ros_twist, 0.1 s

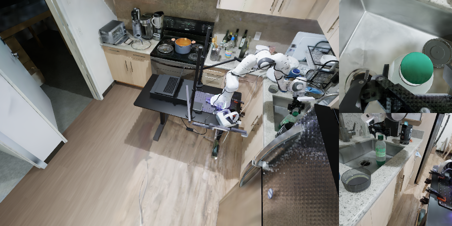R 645 -88 83, 21 -53 -82, -94 -35 -1, 79. Camera -202 -1420 1326, -19 61 -77, 95 30 0

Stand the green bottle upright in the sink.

twist: {linear: {x: 0.003, y: 0.000, z: 0.002}, angular: {x: 0.00, y: 0.00, z: 0.00}}
gripper: {position: 0.080}
